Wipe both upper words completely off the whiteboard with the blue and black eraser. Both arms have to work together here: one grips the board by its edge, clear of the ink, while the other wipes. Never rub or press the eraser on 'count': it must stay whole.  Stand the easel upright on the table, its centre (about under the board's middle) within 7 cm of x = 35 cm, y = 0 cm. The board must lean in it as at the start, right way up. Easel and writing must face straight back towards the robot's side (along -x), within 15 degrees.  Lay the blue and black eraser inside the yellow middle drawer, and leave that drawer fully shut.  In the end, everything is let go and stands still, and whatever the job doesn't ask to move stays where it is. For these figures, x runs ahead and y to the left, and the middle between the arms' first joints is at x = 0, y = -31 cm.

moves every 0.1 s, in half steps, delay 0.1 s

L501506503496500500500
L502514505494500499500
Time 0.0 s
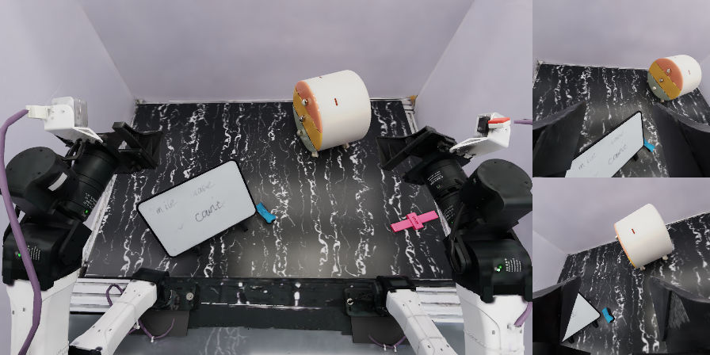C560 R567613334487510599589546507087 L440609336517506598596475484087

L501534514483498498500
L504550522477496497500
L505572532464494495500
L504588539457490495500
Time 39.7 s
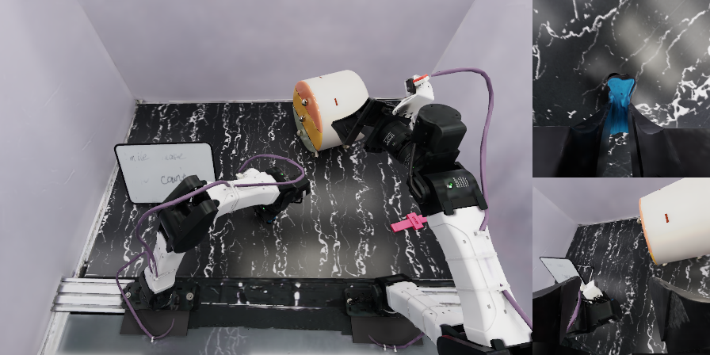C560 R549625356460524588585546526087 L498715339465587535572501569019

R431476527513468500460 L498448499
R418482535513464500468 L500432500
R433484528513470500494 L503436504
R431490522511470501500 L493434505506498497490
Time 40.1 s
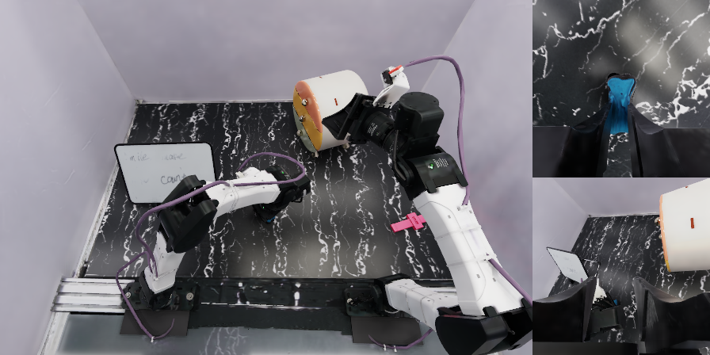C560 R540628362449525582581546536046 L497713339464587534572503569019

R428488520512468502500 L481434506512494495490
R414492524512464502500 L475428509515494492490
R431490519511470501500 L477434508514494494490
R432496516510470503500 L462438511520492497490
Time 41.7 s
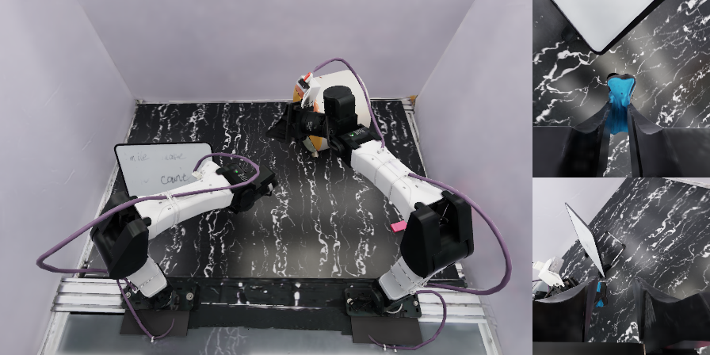C560 R504653374416528547555551567044 L475694342462576553558475578019

R434512487510470507500 L455442537539486491490
R423518486511466508500 L442444537539484491490
R436512488510470507500 L453448534534486491490
R438518485508470506500 L454444534537486490490
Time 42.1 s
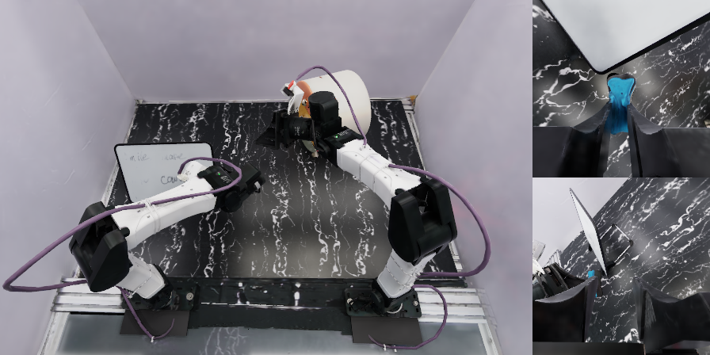C560 R497659373412528538547552571044 L469690345462572558553465578018

R438518480510468507500 L454448534536486492490
R427522479511466508500 L442448537538484493490
R439514479510470507500 L453450532532486495490
R441522475508470506500 L454448534535486494490
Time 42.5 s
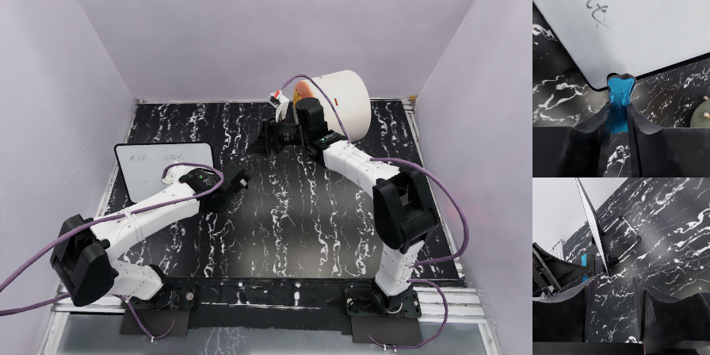C560 R488669372408528526537553576044 L460685348460565564544452576018

R444522472507470508500 L454448534536486497490
R435530472509466509500 L442450537539484496490
R446520473509472509500 L453452532533488497490
R447528467507470508500 L456448535533488497490
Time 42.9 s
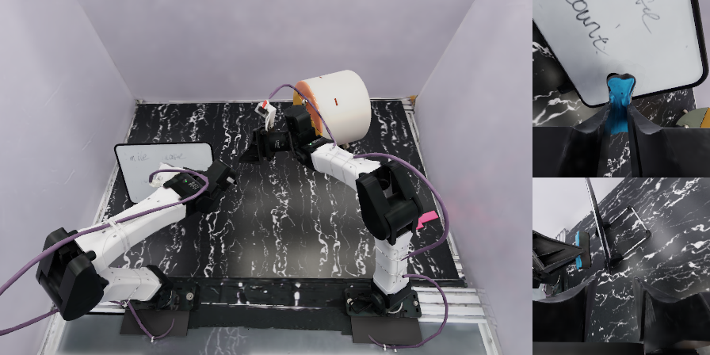C560 R483676370405527517530555578044 L454682351457560568537443573018

R451524465507470508500 L457448538533486497490
R449528464508470511500 L450452539533484497490
R452526467507472508500 L455454533530486498490
R459522467505474507500 L463454530530490498490
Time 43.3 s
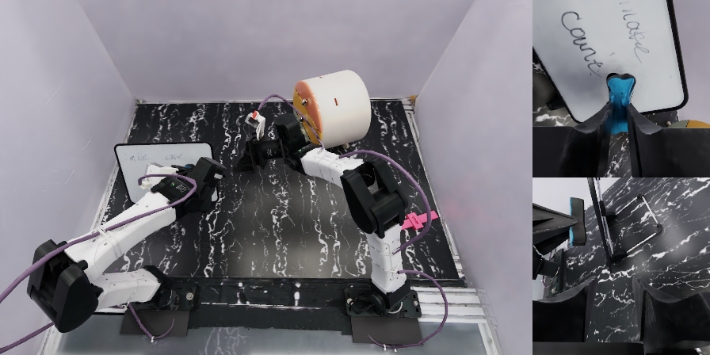C560 R476686365404526505520556580044 L447679355453552571529433568018

R465510472507478508500 L469454529528490499490
R468502476509480509500 L470458527525490500490
R471498478509480509500 L473460524522492501490
R473498479507482508500 L477462522521494500490
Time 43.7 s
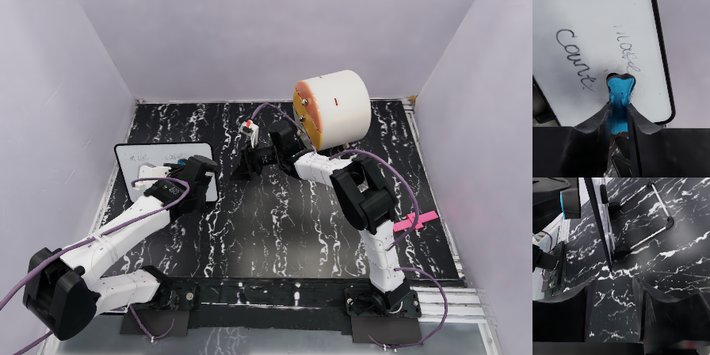C560 R473691363403526499514557581044 L443677357451548573526428564018

R475496480505484507500 L479464518518494501490
R476496481505484507500 L480464516518494501490
R476496481505484507500 L483466516518494501490
R476496481505484507500 L481468515518494501490
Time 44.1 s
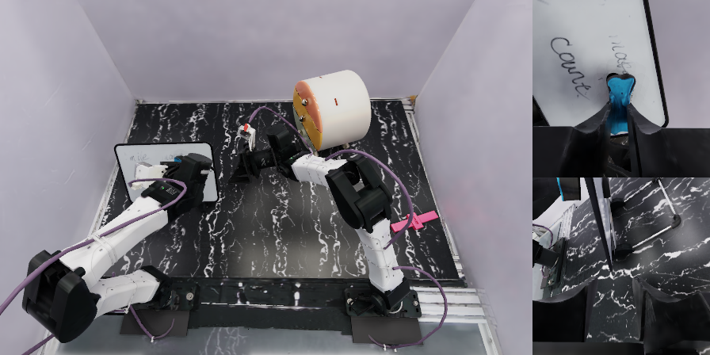C560 R471694361403525495510557581044 L441676359450545574523424561018

R477494483506486506500 L482468513515494501490
R481490485506488506500 L484468512515494501490
R482486488506490506500 L488468510512496502490
R483484489504490505500 L489470508511496501490
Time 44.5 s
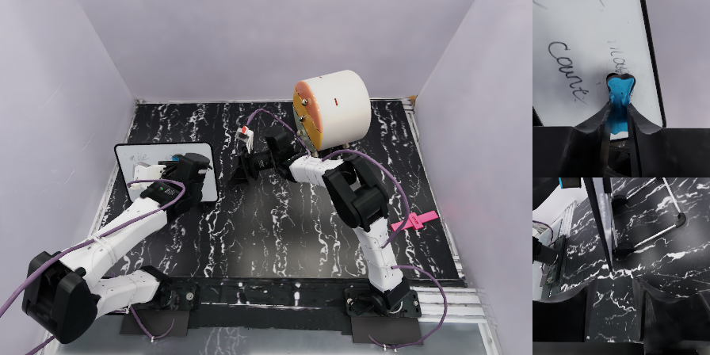C560 R470696360403524493508557582044 L440675360449543575522423560018

R485484490504490505500 L490472506510496503490
R486486488504490505500 L490472506510496503490
R486488488504490505500 L493474505511498501490
R489490487503492504500 L494480503509498500490
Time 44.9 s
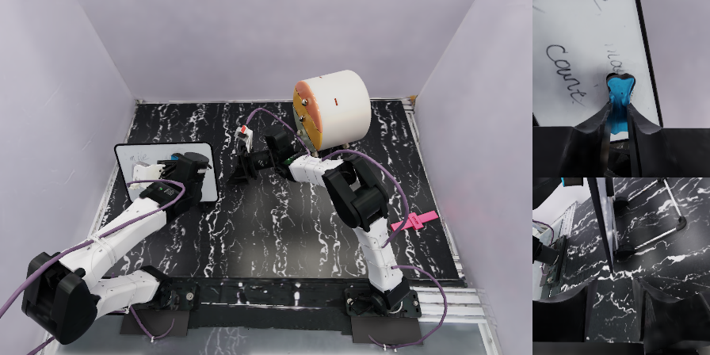C560 R470695360403523492506556583044 L439674360448541575522422558018

R491494491 L496488503
R497496496
L500506500
L501508498
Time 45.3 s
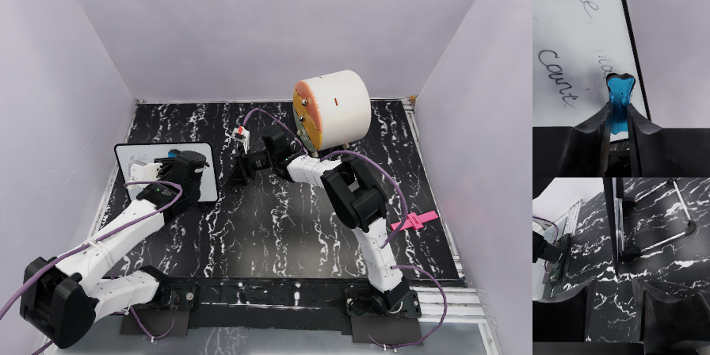C560 R468694358403522488503556583044 L438670361448538576522419555018

L501508498
L503508499
L503506499
L502506501
L502506501
L502506501
L502504501
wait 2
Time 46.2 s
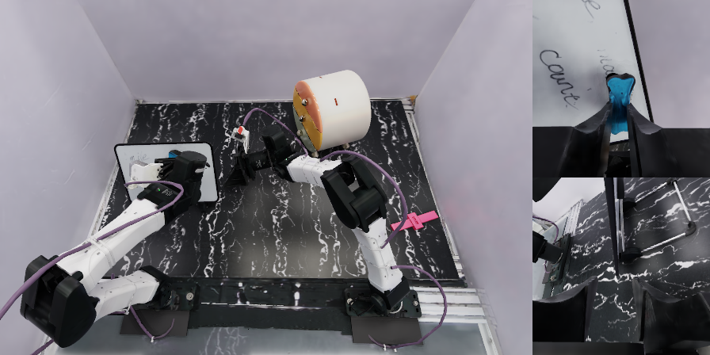C560 R468693358403522488502555583044 L438671361447538576522420556018

hold
R490502502
R479502500
R461502502
R448502499
R449502493
R453504491
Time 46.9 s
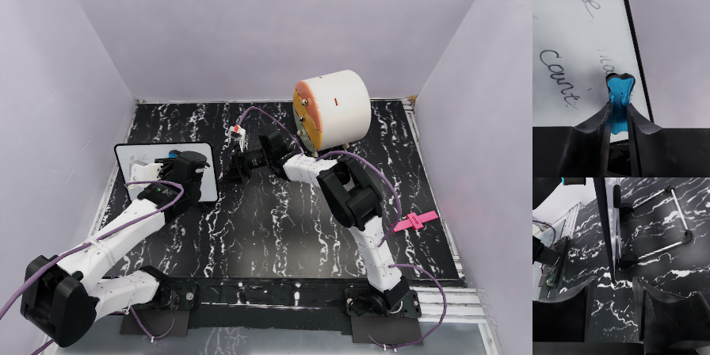C560 R464693360403521488501554584044 L438671361447538576522420556018

R463504494495504497500
R467504498495506497500
R471504498496506495500
R472504497496504495500
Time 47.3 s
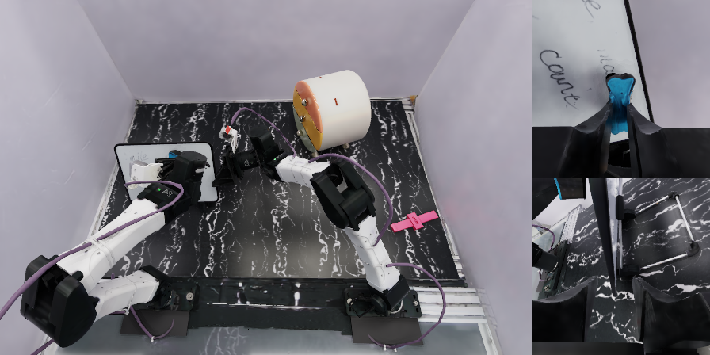C560 R459694359403521488501553584044 L438671361447538576522420556018

R472504494496504495500
R474506493493504496500
R475512491492504494500
R481512492492502494500
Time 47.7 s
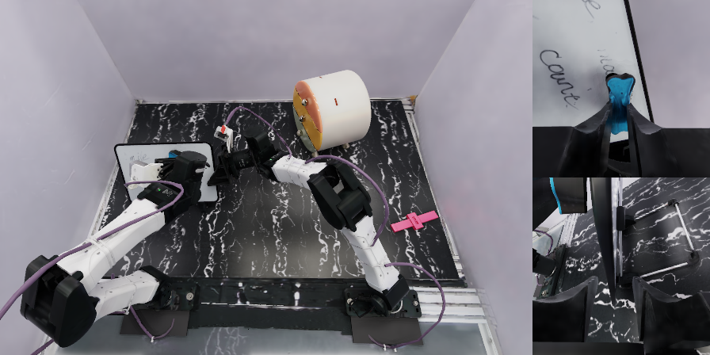C560 R455693359403520489501552585044 L438671361447538576522420556018

R485510494492502494500
R492508494492502494500
R495508493493504496460
R495510493493504496460
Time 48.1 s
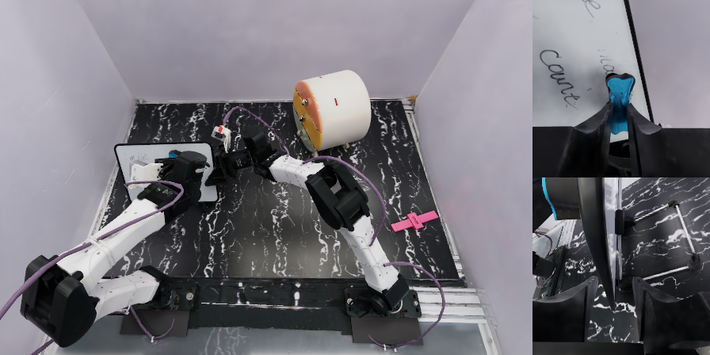C560 R454693360403521489501553585037 L438671361447538576522420556018

R496510491493502496470
R498510492496502495500
R497512494496502495500
R498510492496502495500
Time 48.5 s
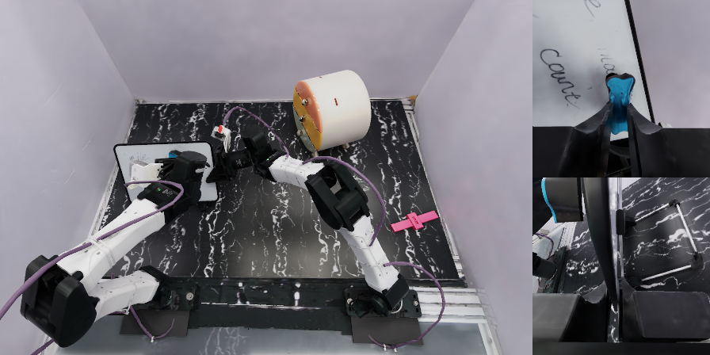C560 R453693359403521489502554584004 L438672361448538576522420556018

R498510492
R499510493
R501510494
R503510495
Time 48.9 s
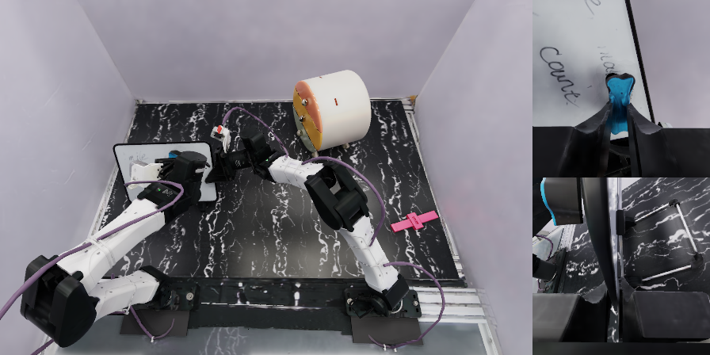C560 R453693359403521490503554584004 L438672361448538576522420556018

R504510493
R503510495
R503510495
R503510495
R503510495
R503510495
R503510495 L498504508
R503510495 L496508516
R503510495 L496512525
R503510495 L497512530
R503510495 L496510529
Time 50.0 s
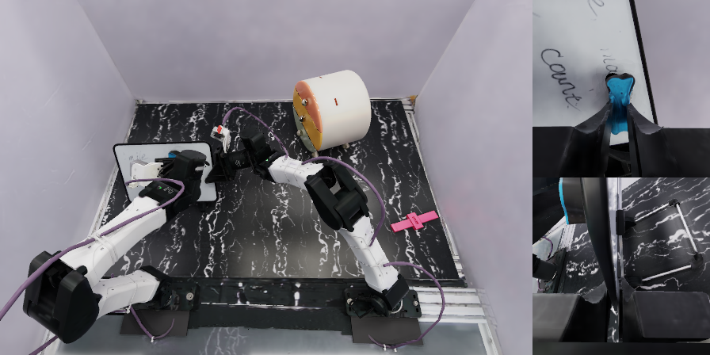C560 R453693359403521490503554584004 L437674363447540575521421557018

R503510495 L491506525
R503510495 L474502515503506499490
R503510495 L459500510503506499490
R504510493 L442502507503506499490
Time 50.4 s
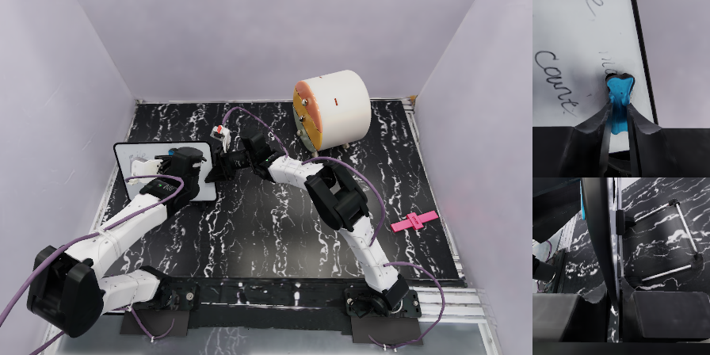C560 R452693360403521491504554584004 L435675366448540575520420557018

R504510493 L435502503502506501490
R505510491 L441502505502510501490
R504510493 L443502506502512501490
R504508493 L447502506502514501490
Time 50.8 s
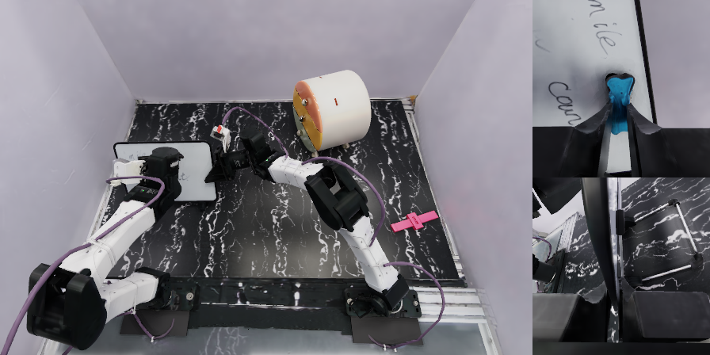C560 R452693360403521491504554584004 L425675366448541575518420557018

R504508493 L449500507502516501490
R504508493 L449500507502516501490
R504508493 L451498508504516502490
R504508493 L452498506504516502490
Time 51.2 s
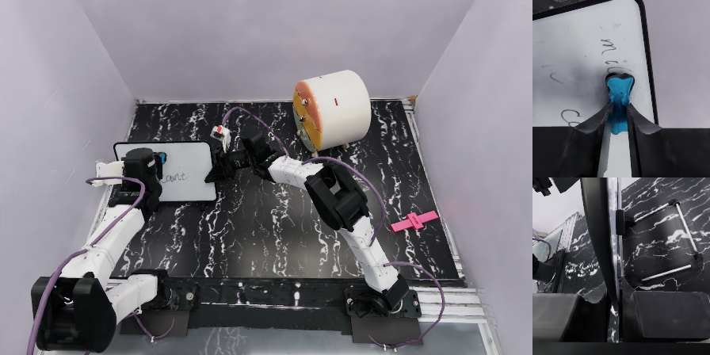C560 R452693360403521491504554584004 L413676366450543575517420557018

R504508493 L452496506505518503490
R504508493 L452496506505518503490
R504508493 L453498507505518503490
R504508493 L457498509505518503490
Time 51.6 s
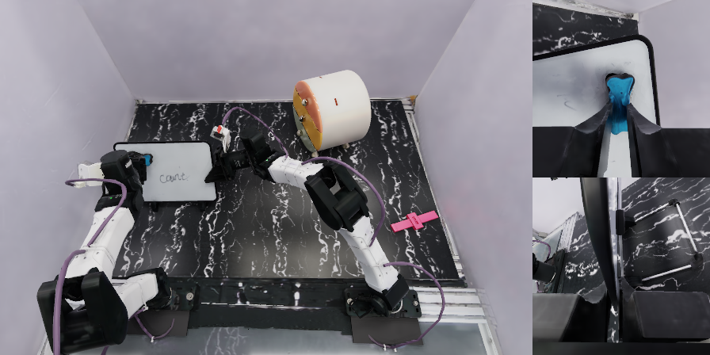C560 R452693360403521491504554584004 L402677365452545575516420558018

R504508493 L458496511507518504490
R504508493 L464492512507518504490
R504508493 L472490514509516505490
R504508493 L490484515510516507490
